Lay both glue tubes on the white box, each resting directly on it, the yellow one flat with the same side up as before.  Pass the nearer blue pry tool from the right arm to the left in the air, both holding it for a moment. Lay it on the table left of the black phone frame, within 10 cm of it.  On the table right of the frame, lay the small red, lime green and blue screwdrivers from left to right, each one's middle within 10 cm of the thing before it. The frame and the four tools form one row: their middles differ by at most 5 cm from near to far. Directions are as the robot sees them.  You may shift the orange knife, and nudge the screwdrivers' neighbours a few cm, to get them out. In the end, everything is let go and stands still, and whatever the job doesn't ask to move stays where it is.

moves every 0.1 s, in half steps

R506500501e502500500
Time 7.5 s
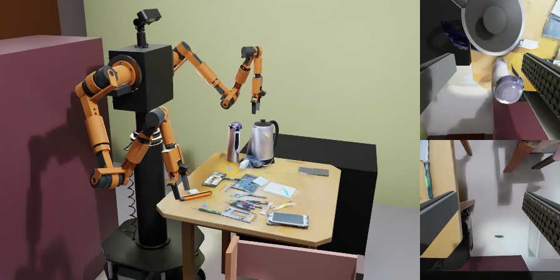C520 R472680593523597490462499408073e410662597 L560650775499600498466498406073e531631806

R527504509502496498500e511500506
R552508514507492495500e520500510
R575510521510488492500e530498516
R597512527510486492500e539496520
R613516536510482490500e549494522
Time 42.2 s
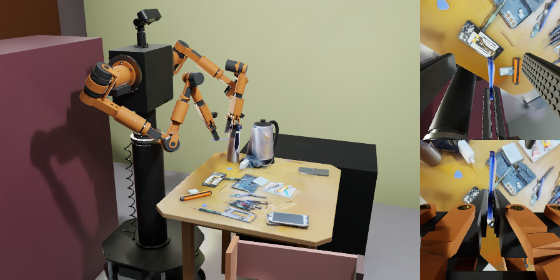C520 R506661704539591514534500406006e454647651 L520661709478597490530497405073e540610788

L472512488505488507500e502488490
L485506493504492503500e501492494
L494502497e501496496
hold
hold
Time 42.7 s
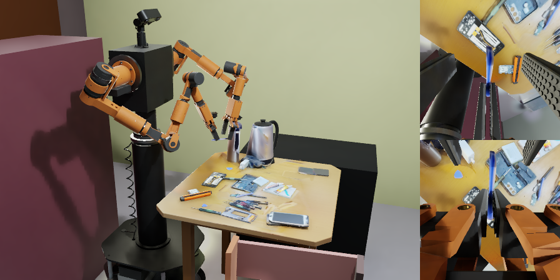C520 R506661704539591514534500406006e454647651 L517662708476597491535500406073e540608787

hold
hold
L498502500500502500460
L496502499500502500460
L496502499500502500460e483538484
L496504499500504500460e475550479
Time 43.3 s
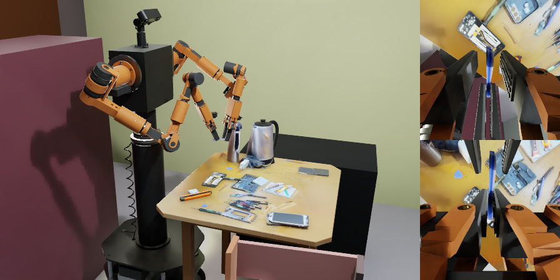C520 R506661704539591514534500406006e454647651 L516663708476597492534500406021e539611786

L494506499500504502473
L496502499500502502488
L498500500500500500494e493512495
L500500500500500500494e493512495
L500500500500502500494
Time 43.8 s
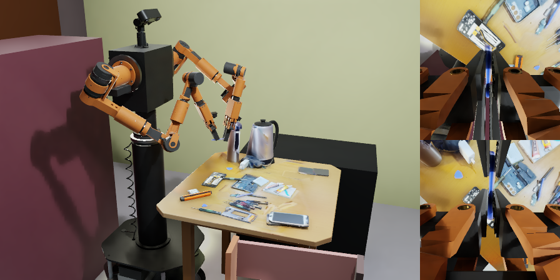C520 R506661704540591515534500406006e454647651 L516663708476597492533500406007e537616784

hold
hold
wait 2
R500500500500500500540
R500500500500500498540
R500500500500500500533
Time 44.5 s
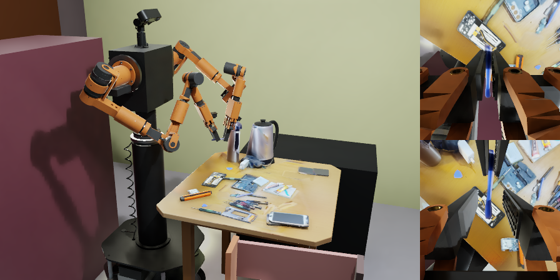C520 R506661704540591514534500406037e454647651 L516663708476597492532500405007e537616784

R500500500500500500514
hold
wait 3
R489492496
R477484492
R458468486
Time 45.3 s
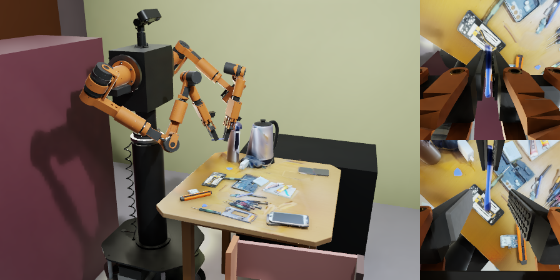C520 R503659702540591514534500406043e454647651 L516663708476597492532500405007e537616784

R445456481e519482497
R454464485e522480494
R470476488
R485488495
R496496499
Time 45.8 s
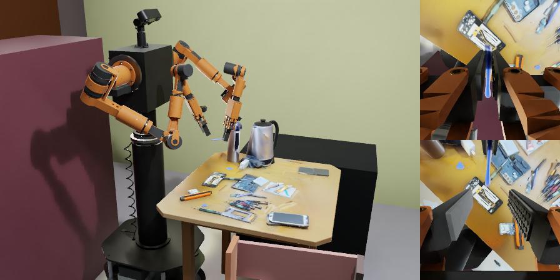C520 R494652699540591514534500406043e457644651 L516663708476597492532500405007e537616784

hold
hold
L502506502e499504504
L504526509498508498494e498514512
L508552520499518496494e494528521
L514574531499524496494e490538529
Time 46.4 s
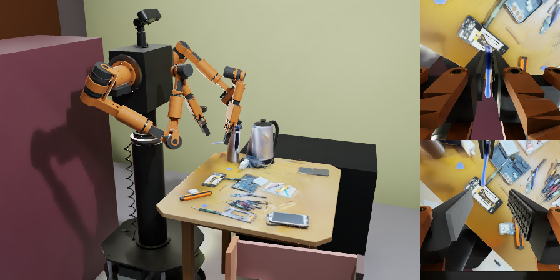C520 R494652699540591514534500406043e457644651 L517670710477597493523499403007e535620787

L515590539499528494494e487546536
L511602547501534494494e482550541
L506606554501538494494e480552543
L503606560501540494494e477550546
L498602563503538494494e477548546
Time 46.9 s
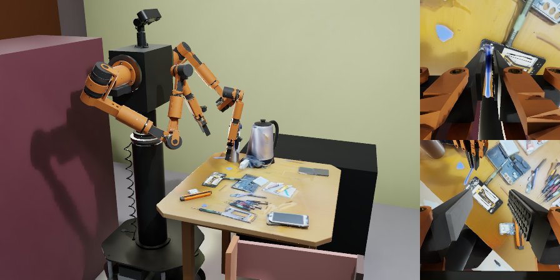C520 R494652699540591514534500406043e457644651 L520697724482598501488498401007e531632797

L495592558503536496494e476542542
L492576551502532498494e479534537
L492558541502524498494e485524528
L495534526500514498494e491514517
L498512510e497506507
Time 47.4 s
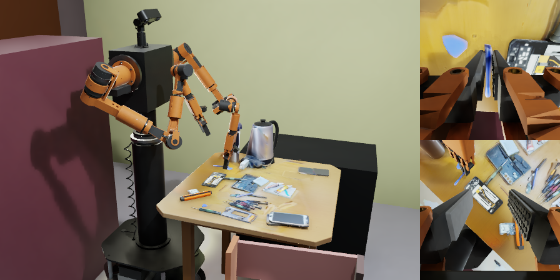C520 R494652699540591514534500406043e457644651 L518712734484599506466500406007e526639805

hold
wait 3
L500504500
L500508500
L502508500e471532490
L500506500e464540487
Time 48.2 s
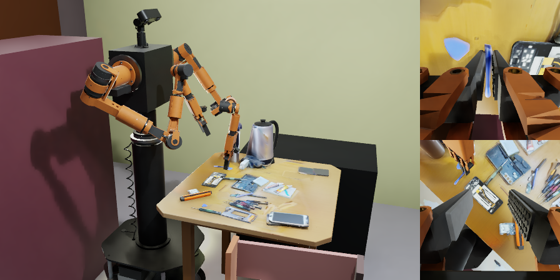C520 R494652699540591514534500406043e457644651 L519713734485599506466500406007e524642805

L494508499
L498506500
L502504500e470528486
L500504498502500502494e461536482
L494506499
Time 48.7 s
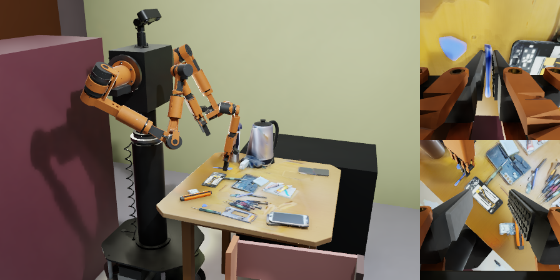C520 R494652699540591514534500406043e457644651 L518715734483598506466500406007e517649802

L498504500
L500504500e470524488
L500506500e462530485
L496508499
L500506500
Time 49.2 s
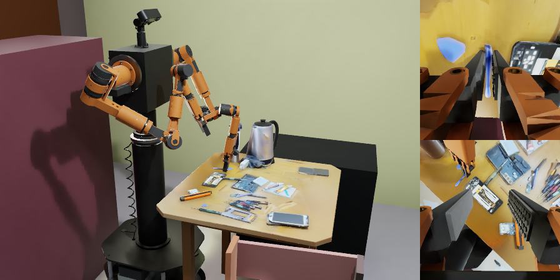C520 R494652699540591514534500406043e457644651 L518716734483598507466500406007e512653800

L500504500
L500504500e476518489
Le472520487
L496502499
hold
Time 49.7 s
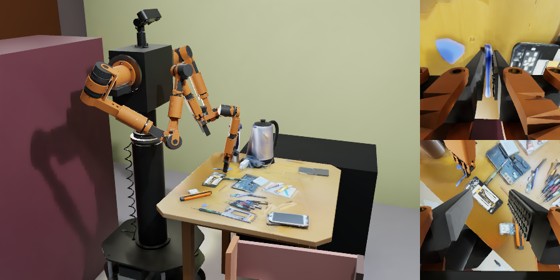C520 R494652699540591514534500406043e457644651 L518717734483598506466500406007e508656799

hold
hold
L500500500500500500524
L500500500500500500524
L500500500500500500521
L500500500500500500506
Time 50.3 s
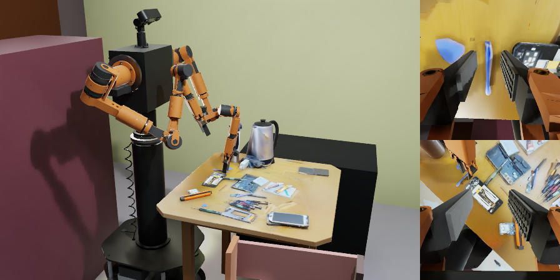C520 R494652699540591514534500406043e457644651 L518717734483598506466500406029e508655798

hold
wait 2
L500490500
L500482500
L500462500
L500444500
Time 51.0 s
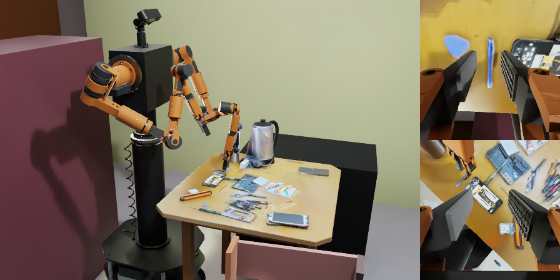C520 R494652699540591514534500406043e457644651 L518711735483598507466501406029e509655797

L500438498497500493500e497500483
L502440498494500487500e490506488
L500452498495500485500
L500462500495502485500
L500480500496502491500
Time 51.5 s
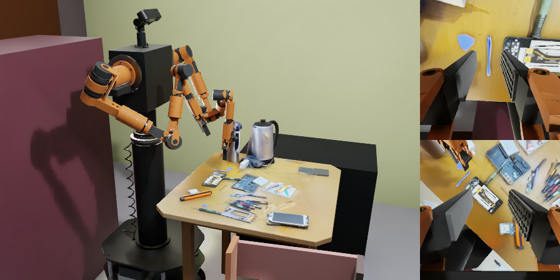C520 R494652699540591514534500406043e457644651 L519698733494600502465500406029e509655795

hold
Le493504495
Le493504495
hold
hold
